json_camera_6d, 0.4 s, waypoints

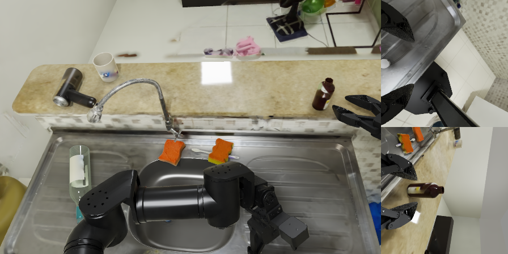R 445 -71 856, -51 -45 73, 82 -50 27, 51. L 242 362 775, 36 86 36, -83 47 -30, 92. Camera 1067, -11 -60 -80
{"right": {"position": [0.445, -0.071, 0.856], "rotation": [-0.249, -0.737, -0.629, 0.821, -0.505, 0.266], "gripper": 0.051}, "left": {"position": [0.242, 0.362, 0.775], "rotation": [0.422, 0.189, -0.887, -0.831, 0.471, -0.295], "gripper": 0.092}}

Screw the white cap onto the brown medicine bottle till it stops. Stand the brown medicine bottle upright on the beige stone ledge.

{"right": {"position": [0.445, -0.071, 0.856], "rotation": [-0.249, -0.737, -0.629, 0.822, -0.504, 0.266], "gripper": 0.052}, "left": {"position": [0.211, 0.356, 0.837], "rotation": [0.294, 0.669, -0.683, -0.945, 0.311, -0.102], "gripper": 0.092}}
